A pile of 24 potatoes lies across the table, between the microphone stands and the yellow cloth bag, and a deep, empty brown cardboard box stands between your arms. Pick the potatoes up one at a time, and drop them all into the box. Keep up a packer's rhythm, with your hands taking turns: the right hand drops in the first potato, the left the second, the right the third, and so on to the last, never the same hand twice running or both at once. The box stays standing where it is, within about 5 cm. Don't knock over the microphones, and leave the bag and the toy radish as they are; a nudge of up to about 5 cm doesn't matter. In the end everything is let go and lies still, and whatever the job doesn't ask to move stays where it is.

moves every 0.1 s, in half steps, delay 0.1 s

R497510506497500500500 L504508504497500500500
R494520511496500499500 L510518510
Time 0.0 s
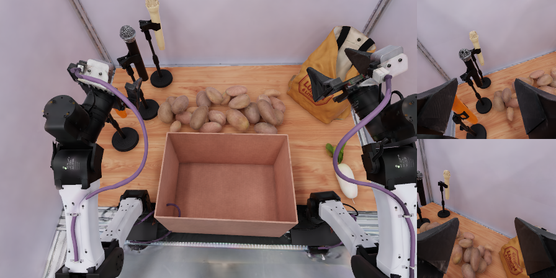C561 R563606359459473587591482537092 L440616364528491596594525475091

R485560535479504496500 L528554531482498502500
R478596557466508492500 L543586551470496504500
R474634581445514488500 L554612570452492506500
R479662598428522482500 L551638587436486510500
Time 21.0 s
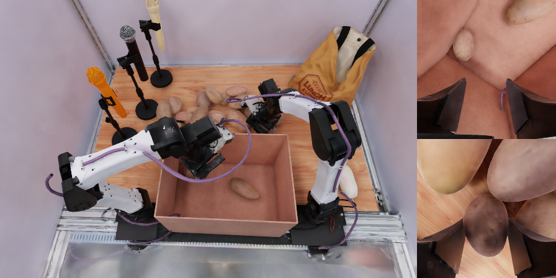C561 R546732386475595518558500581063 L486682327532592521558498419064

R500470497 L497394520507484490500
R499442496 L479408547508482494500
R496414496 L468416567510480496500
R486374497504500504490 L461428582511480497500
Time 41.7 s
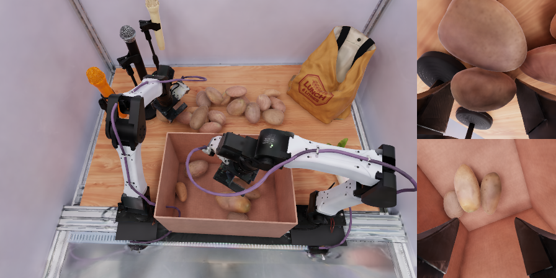C561 R516691320471594518548498588091 L439732409495596526572521434091

R500486500500502500500 L501500499500500500460
R503456500500504503500 L500500500500500500460
R503422500503508506500 L501500499500500500460
R511388506507512513500 L501492499500500500460
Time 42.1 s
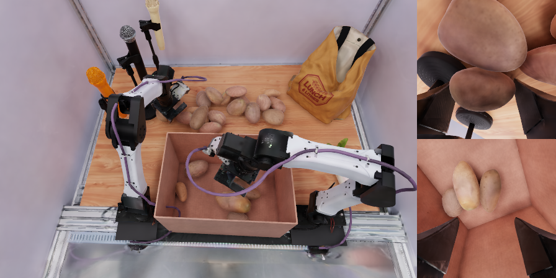C561 R517690320473595518548498588091 L439732409495596526572521434086

R523374508509516514500 L504486499
R545384525509518511500 L513452493
R561390538510520510500 L523416489
R570406563510524513500 L554370477506500497490
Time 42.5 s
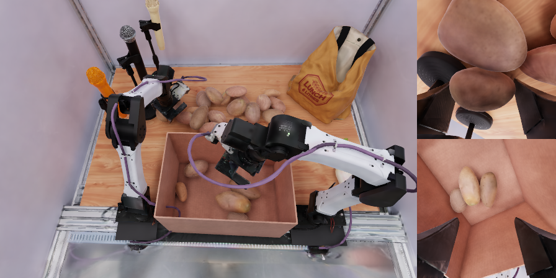C561 R519672323467591523554498584091 L439731407495597523572520433086

R574414576511522514500 L582328474518502496490
R573426586514520517500 L614300464531506489490
R565432587514514520500 L630286454542508483490
R556444589516512524500 L630292446542508477490
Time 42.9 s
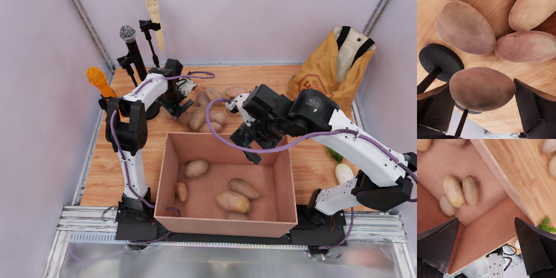C561 R529664336469589533567496574091 L451717403497596527570521432086

R549452590517510525500 L624306440541506473490
R540462596520508528500 L617314433532508470490
R532468602524506532500 L611318427528508469490
R527482606526506534500 L593308415522510469490
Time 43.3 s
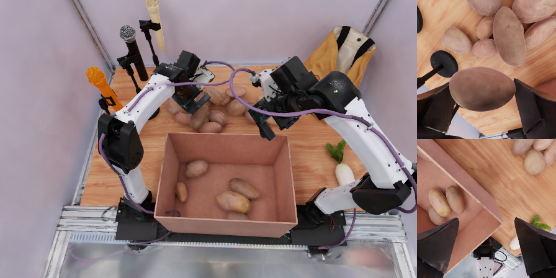C561 R542661354468585542578498562091 L473691393512590542567524430086

R525494606527508532500 L576302403521512467490
R522504606530508532500 L545304378514514469490
R519508606533508532500 L522312358507516470490
R520516602536508532500 L503348329497518475490
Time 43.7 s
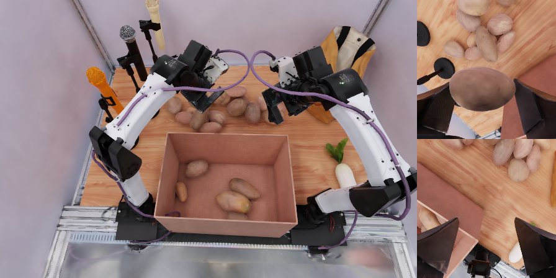C561 R550668368467581549585503553091 L484667380525585547564521427086

R522518600538508532500 L495382306491518477490
R520526593541508532500 L500446289483520483490
R522528589544508529500 L506486286477518486490
R520532582544508527500 L513538305473514490490
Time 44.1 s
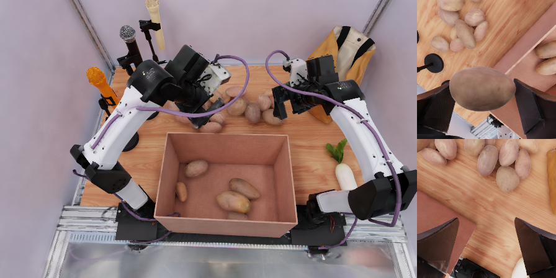C561 R557680377465575556589508544091 L485656356535585540558514420086

R520530579544508527500 L518576326472510497490
R520532573544508527500 L519610367475504503490
R519534569543508525500 L528624398480502503490
R512522562541506521500 L529614442489498500490
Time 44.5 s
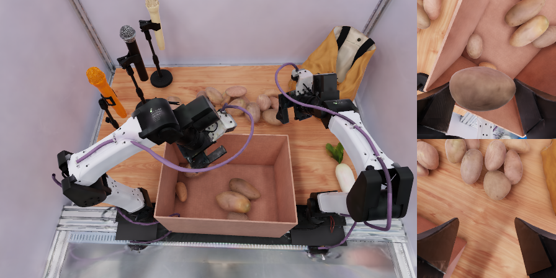C561 R564696384465569564592512537091 L485672328530593521548504412086

R503510559541502518500 L532600467494496497490
R495490557535500515500 L534560489500496489490
R490486550531498514500 L531534497503498486490
R489474540526496511500 L530506501504500484490
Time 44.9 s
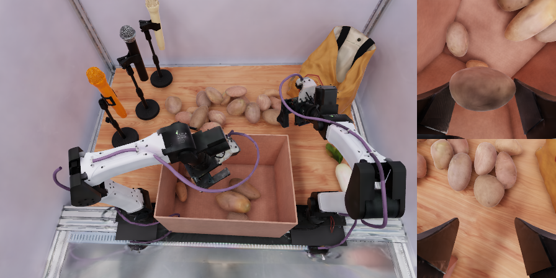C561 R566705388465561571593513534091 L485691322521597515548503413086

R487468530521496510500 L524492501504500484490
R489464523517496508500 L518484498504502487490
R489468520516496507500 L514484497503502489490
R490470516513496507500 L510486496503502492490
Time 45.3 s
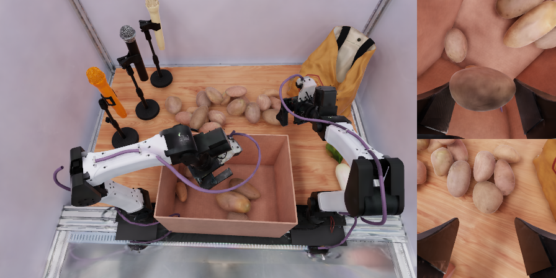C561 R566705390465557574593513534091 L488693323524596516549502413086

R490472516513496507500 L507486496503502492490
R490476513511496506500 L507486496503502492490
R493480510510498504500 L506486497501500493490
R497486506506498503500 L503488500503500494490
